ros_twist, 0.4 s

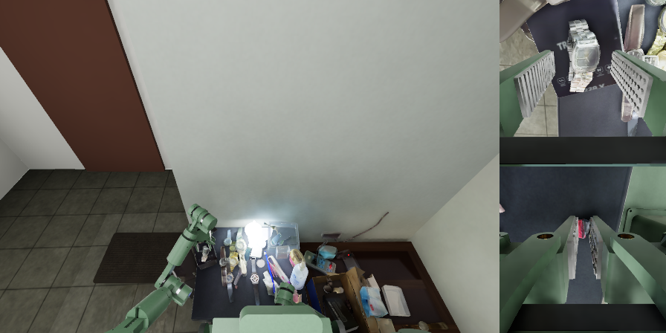R 225 -87 17, -1 0 -100, -100 -5 1, 11. L 488 282 133, 0 0 -100, 10 -100 0, 54. Camera -54 68 1280, 71 -1 -71, 0 -100 2

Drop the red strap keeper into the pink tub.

right_twist: {linear: {x: 0.000, y: 0.000, z: 0.025}, angular: {x: 0.00, y: 0.00, z: 0.00}}
right_gripper: {position: 0.008}
left_twist: {linear: {x: 0.000, y: 0.000, z: 0.000}, angular: {x: 0.00, y: 0.00, z: 0.00}}
left_gripper: {position: 0.055}
